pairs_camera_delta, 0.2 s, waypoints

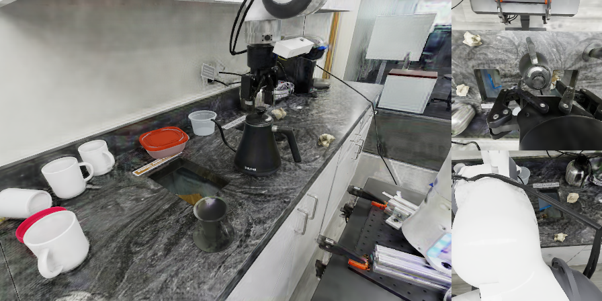R 97 -119 623, 4 87 50, -64 40 -66, 87. Camera 401, -4 -87 -50

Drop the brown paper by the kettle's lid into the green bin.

position x=+21 y=-22 z=-10 rotation rx=-0.1 ry=+0.5 rz=+0.1 grip=+1
